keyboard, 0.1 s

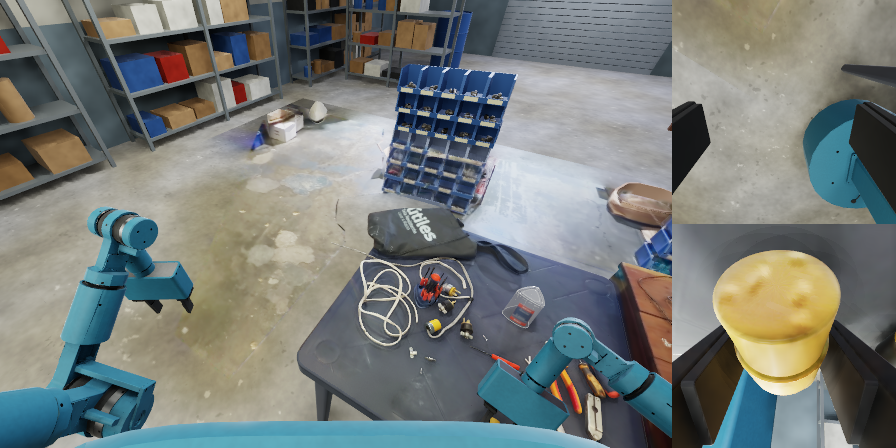R 347 789 182, -42 82 -38, 77 11 -62, 37. L -414 643 418, 2 100 5, 100 -2 0, 72. Base. Camera 823, 0 66 75, 100 0 0

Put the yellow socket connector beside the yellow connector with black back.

R> d1 f1 x37
